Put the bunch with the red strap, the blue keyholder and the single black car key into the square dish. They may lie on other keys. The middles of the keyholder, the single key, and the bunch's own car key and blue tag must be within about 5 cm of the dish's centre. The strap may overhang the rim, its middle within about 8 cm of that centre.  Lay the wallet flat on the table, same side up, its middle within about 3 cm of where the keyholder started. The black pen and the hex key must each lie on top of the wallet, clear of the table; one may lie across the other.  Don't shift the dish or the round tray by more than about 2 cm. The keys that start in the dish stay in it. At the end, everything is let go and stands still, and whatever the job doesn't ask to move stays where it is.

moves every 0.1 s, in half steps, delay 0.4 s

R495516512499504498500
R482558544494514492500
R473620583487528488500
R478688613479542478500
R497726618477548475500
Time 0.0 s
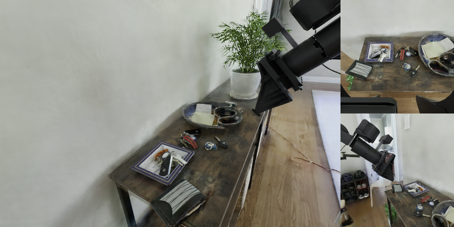C525 R551544348438566542556500583074

R515712598479546478500
R514646569491536489500
R505570543500524500500
R497520524507514505500
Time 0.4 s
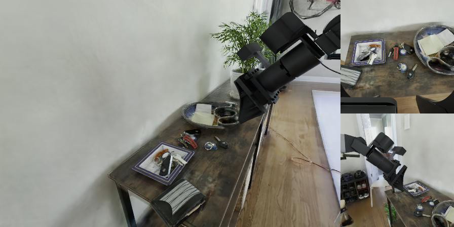C525 R547561360448573544566501576074

R497506515504508505500
R505512506
R508516501
R510518499497504497500
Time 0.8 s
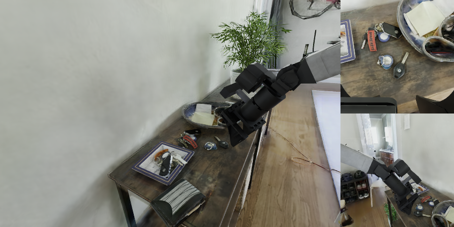C525 R549584369462581545577500564074

R512518498497504497500
R512518498496504495500
R510514497
R506510498
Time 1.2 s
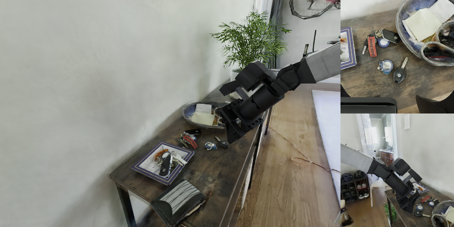C525 R548583371461578548578500563074

R503506497
R502504496
R502504496
R502502496
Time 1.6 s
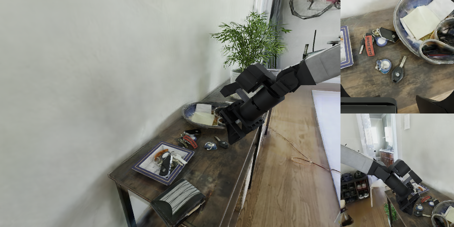C525 R549584371462579548579500562074

hold
hold
hold
hold
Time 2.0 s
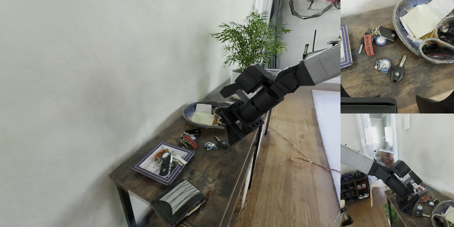C525 R549585371463579548579500561074

hold
hold
R484510519503498503487
R470524536504498505487
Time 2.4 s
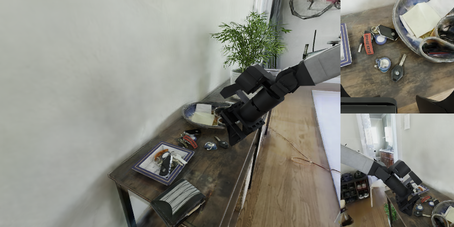C525 R550585371463580547579500561074

R459530551507498505479
R453520558511498509490
R453502558514498514491
R454488554516498515509
R462488545513498512500
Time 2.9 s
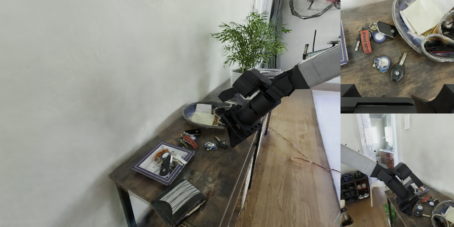C525 R549590371465582546579499561054

R469492537508496509500
R476496531506496508500
R479494525505496506500
R483496520505496506500
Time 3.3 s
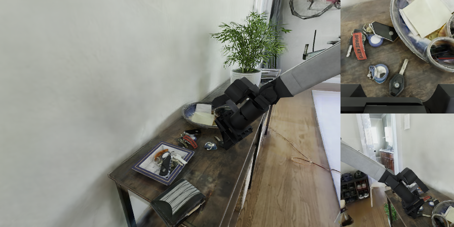C525 R545595377465581547580499561045

R481500518504496505500
R483506517
R485508516503496503500
R485508516
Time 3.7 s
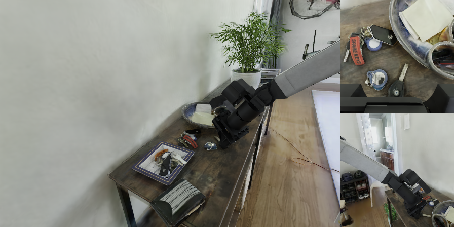C525 R544597379465581547580500560045

R485508516
R486508514
R486508514
R486508514
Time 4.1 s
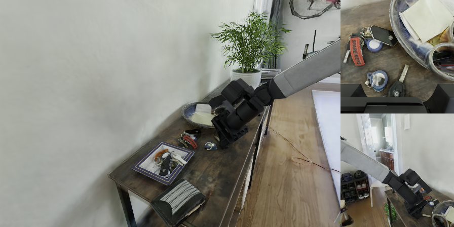C525 R543597379465581547579499561045

R486508514
R486508514503498503460
R486508514503498503460
R492510515504498502468
R500506506502498499472
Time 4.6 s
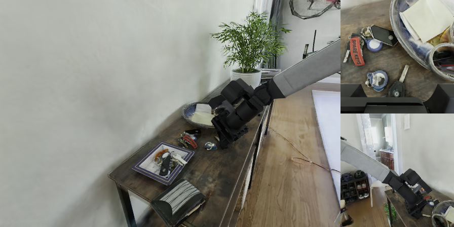C525 R543597379465581547579499561045

R503506503500498497472
R504506499499498498472
R504506499
R504506499
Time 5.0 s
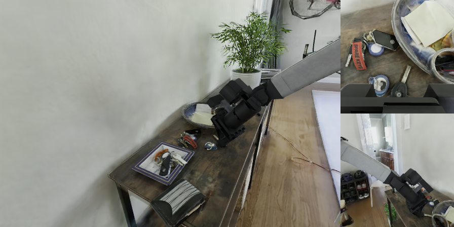C525 R541596381462579548579500561028

R504506499
R504506499
R504506499
R504506499
R504506499
R504506499
R503506497
R505506496
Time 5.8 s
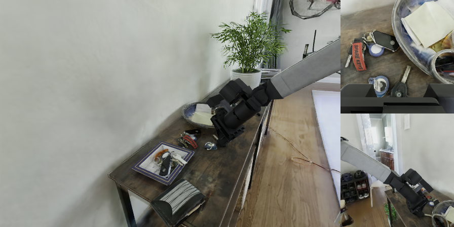C525 R541596381462579548579500562028

R505506496
R505506496
R505504496
R505504496
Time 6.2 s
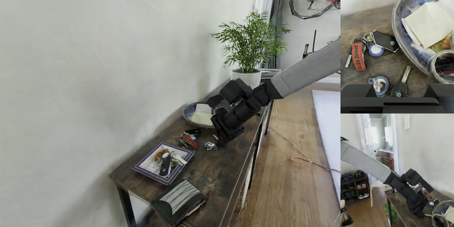C525 R541596381462579548578501562028

R505504496
R505506496
R503504497
R497466503507502505490
R489396509518502519490
R489358512526502525490
R488362513526502525490
R478378521525502523490
R480418520518500519490
R483442517514500514490
R483442517513500512490
R482442516514500514490
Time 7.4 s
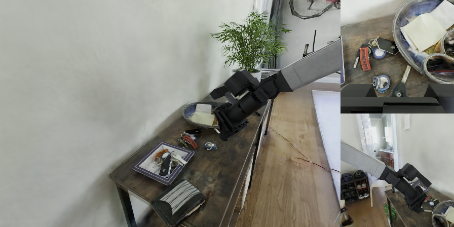C525 R542588381459575551578501562028

R480444514513500512490
R480446514513500512490
R482458513509500511490
R485474510506500508490
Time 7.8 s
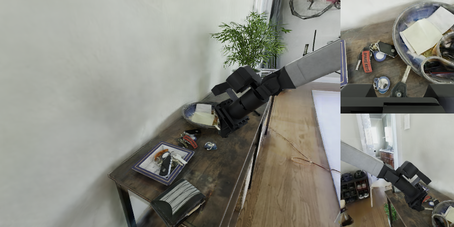C525 R542586381458574552579501562028

R491490505
hold
R500504497
R500504497
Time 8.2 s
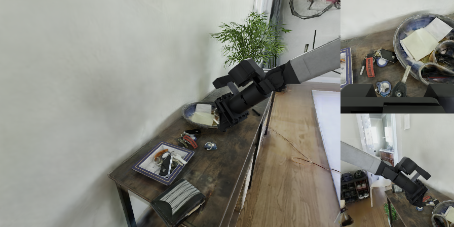C525 R540580383455570556579502562028

R500504497
R502504499
R502504499
R502504499
R502504499
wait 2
R481504490500502500490
R460506481500504500490
R434508472501506502490
R416514466500508500490
R420524468499512498490
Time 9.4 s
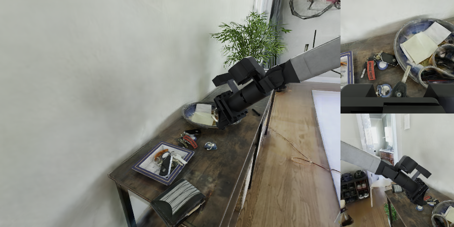C525 R540579383454568557579502562028

R427530470497514497490
R434530472497516497490
R433530470499516496490
R430532470499516496490
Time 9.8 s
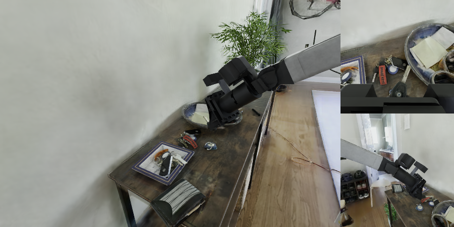C525 R529577379452566558579502561028

R430534467498516494490
R432536466498516494490
R435538466498516494490
R436538465498516491490
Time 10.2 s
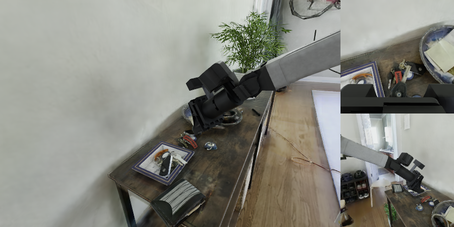C525 R515577374454564561581503558028

R436540465498516491490
R438540466498516491490
R442544465498516491490
R449546467498516488490
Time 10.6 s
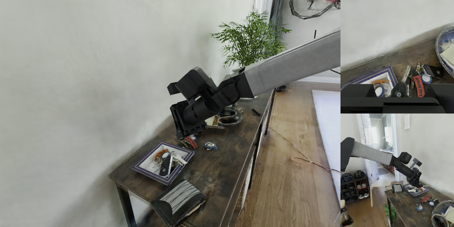C525 R500578369455562564584504554028

R473546478497512487490
R486554480498512486490
R496558485497510484490
R490560488498510486490
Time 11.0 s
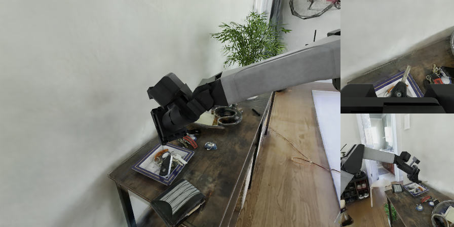C525 R486578364457560567587506550028

R495564488497506484490
R501566486496504483490
R507562486496502483490
R509554492496502485490
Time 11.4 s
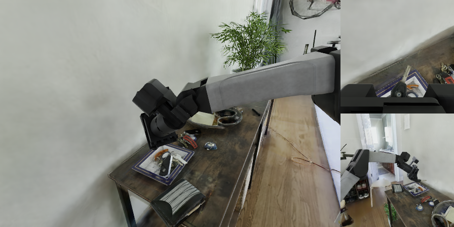C525 R480579361460560569589506546028

R510552494497502487490
R510552494497502487490
R508554494498502488490
R508556494497500487490
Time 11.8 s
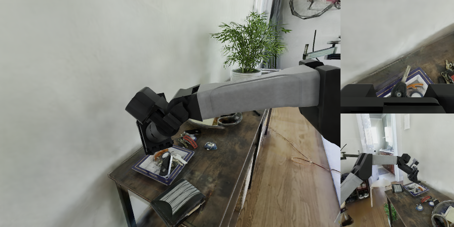C525 R478584360463562569590504544028

R508552494498500488490
R508548494498500488490
R506542495497500490490
R505540493498500491490
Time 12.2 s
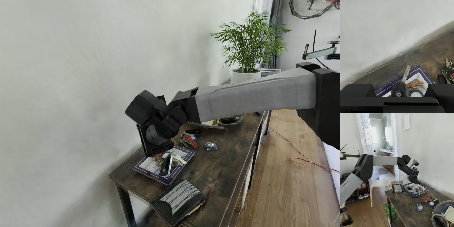C525 R478586360464563569590502544028

R508540494498500491490
R508540494497500490514
R508538494498500491514
R508532494498500491514
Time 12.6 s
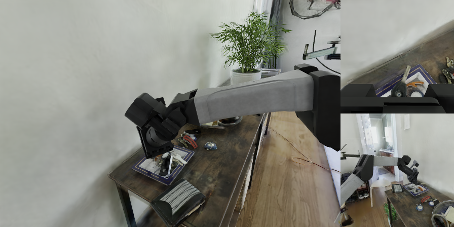C525 R478587360465563569590502544028

R506516495
R503502497
hold
hold
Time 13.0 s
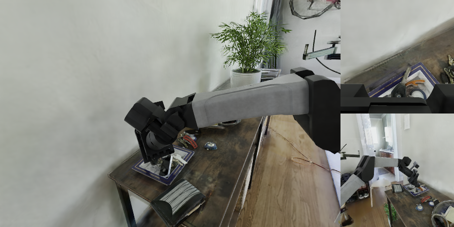C525 R478591360467565569590500544042

hold
hold
hold
hold
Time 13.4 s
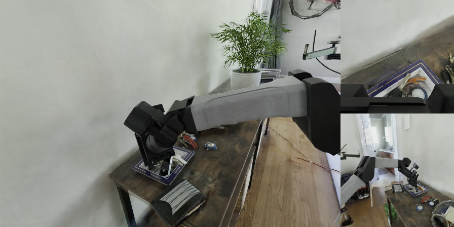C525 R479592359468565568590499544042

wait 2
R497468503502500506500
R494438502503500513500
R496404501506500519500
R494370500507500523500
R502332493509500529500
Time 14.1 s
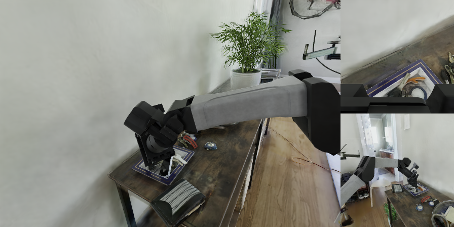C525 R479592359468566568590498544042

R500354494508500528500
R508352488508498528500
R522380486507492520500
R534398487506486516500
R544432497504472505500
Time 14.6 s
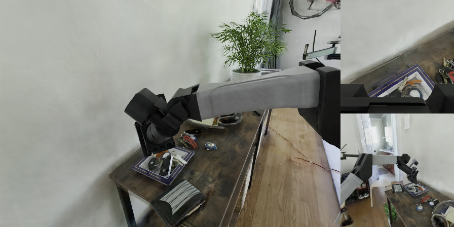C525 R479581359464562570590503544042

R542454506503460500500
R545478517502450493500
R552494527501448489500
R553500529500444487500
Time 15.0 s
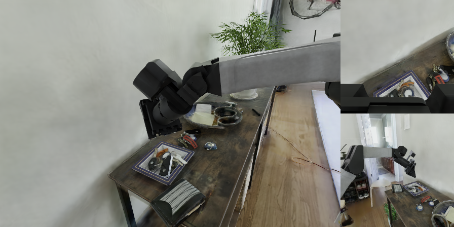C525 R484567357460559570589506546042

R551498523498440488500
R548496520497438490500
R547496518495436491500
R550502518495436491500
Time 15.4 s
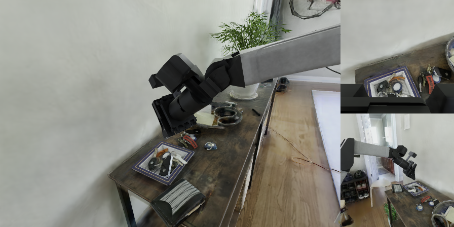C525 R495569359454565560579499562042

R555510519494436490500
R561506519495436491500
R564498519495434491500
R565492518495434494505
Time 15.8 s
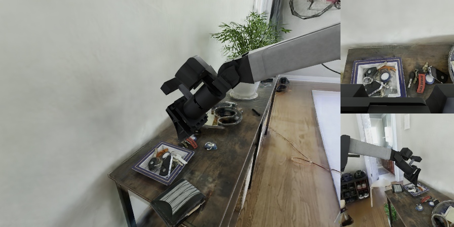C525 R505575364449573545561494579042

R567490517495434494500
R565488518495434494505
R564488519496434495500
R559490523495434497500
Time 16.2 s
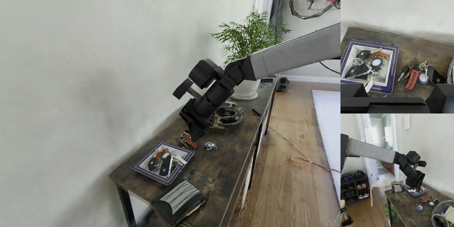C525 R515580371446580528538494592042

R555504522493438495500
R545516509492450494500
R541518499492456494500
R533510496493462498500
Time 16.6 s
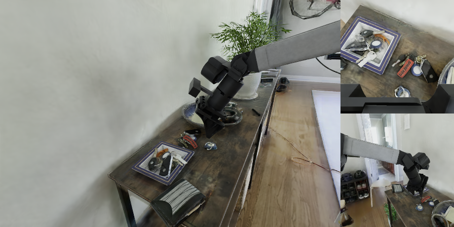C525 R526579376446583511512495599047

R525502502494466500500
R522498508497472503500
R519498507497476503500
R513500502497482503500
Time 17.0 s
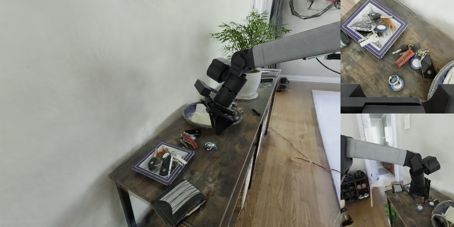C525 R534581380450587497491498600047

R510500502498486504505
R510500505498486504505
R512500508497486505500
R513500512497486505500
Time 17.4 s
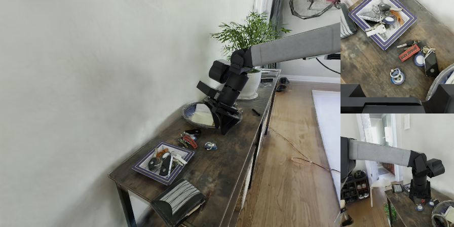C525 R538582381453588490479500598047

R508498509497490505500
R502496506498492507500
R496494501498494507500
R494494500499496508500
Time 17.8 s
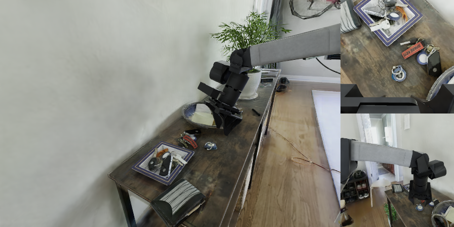C525 R540583381455588486473501596052

R494494502499498508500
R493496504499498508500
R495496504501498507500
R497496505
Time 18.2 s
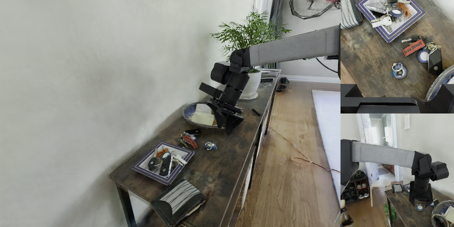C525 R541583382456589484470502595052

R497498505
R498498504
hold
hold
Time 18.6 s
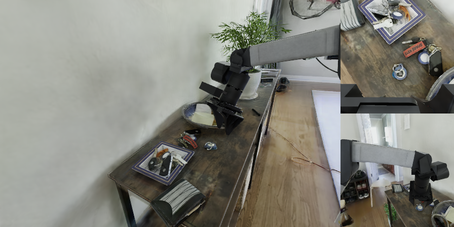C525 R541583382454587483469502595052

hold
hold
hold
R502496499
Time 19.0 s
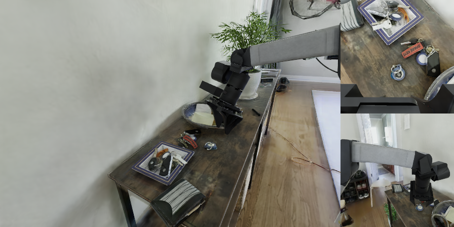C525 R540582383453587484469501595052

R502496499
R500496500
R500494500
R498492501
R498492501
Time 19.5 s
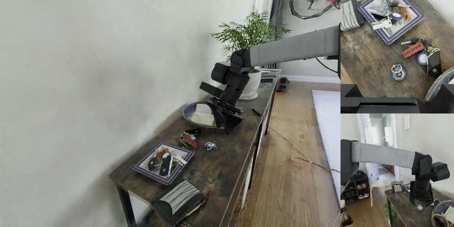C525 R540583382453587483469502595052

R481510496
R463528490503500503500
R450544487504500505500
R448552481
R449546483
R457542492504502502500
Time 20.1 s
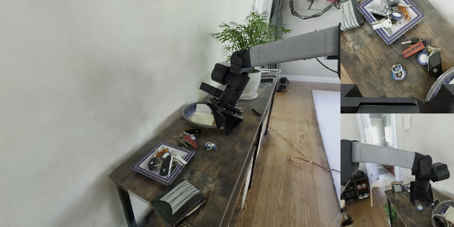C525 R540584383453587484469501595052

R471546496500504497500
R483552496498504494500
R488552495496502493500
R492552494495502491500
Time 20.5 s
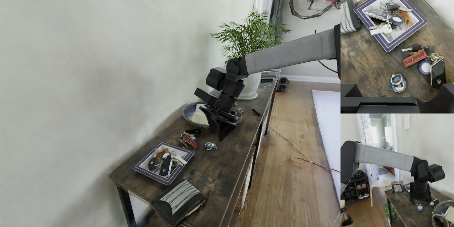C525 R533588380450586485468498595052

R497558490494500490500
R498560488492500488500
R498560488492500488500
R500560487491500486500
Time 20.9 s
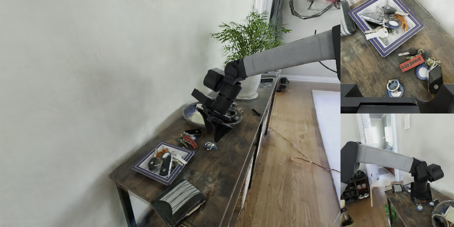C525 R530589381448585488469495595052

R498552488492500488500
R498544488494500490500
R497536490495500491500
R498532491496500493500
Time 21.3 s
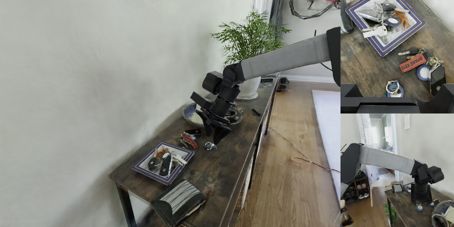C525 R530592381449585487469497595052

R498532491496500493500
R498532491496500493500
R498530491495500494460
R498522494496500495460
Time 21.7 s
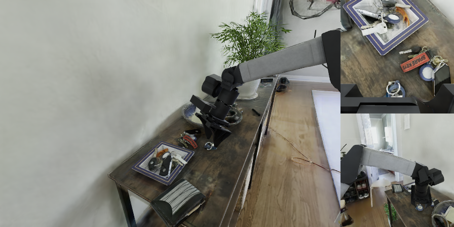C525 R530594381451586486469498595052

R498510501500500497461
R503512500500500497468
R503512500500500497468
R503512500500500497468
R503510500
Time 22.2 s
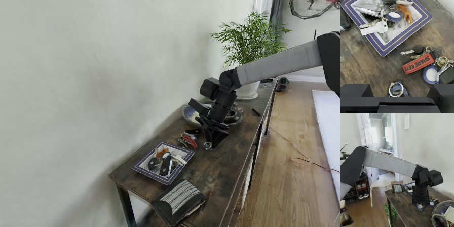C525 R530596380452586484470500595033

R502510499
R502510499
R502510499
R502510499
R502510499
R502510499
R502508499
R502508499
R502510499
R502510499
R502510499
R502510499
R502508499
R502508499
R502510499
R502510499
R498480501503500503490
R492414509514500514490
R489348512526500525490
R489322512530500529490
R489332509527500529490
R491372505519500523490
R494422500510498515490
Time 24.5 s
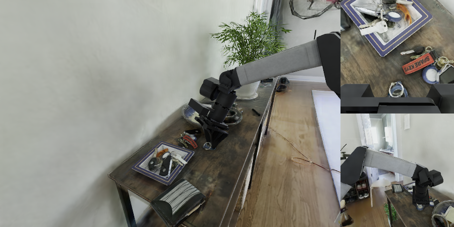C525 R530596380452587485470499595033

R497450497505498509490
R497452497505498509490
R499452496505498509490
R499452496505498509490
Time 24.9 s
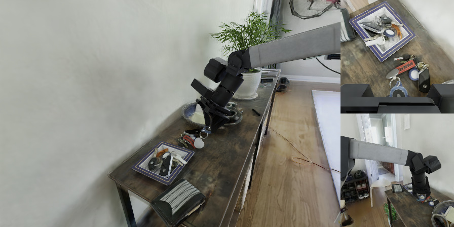C525 R528580382445584495471487595033

R497452497505498509490
R497458497504498507490
R497474497502498506490
R496492498
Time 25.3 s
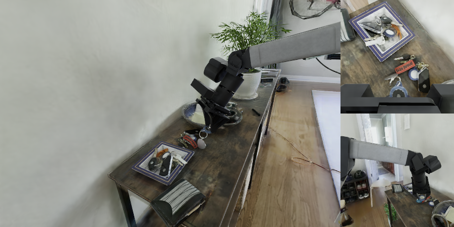C525 R528580382445583495471486595033

R499504498
R499508498
R500508500
R500508500
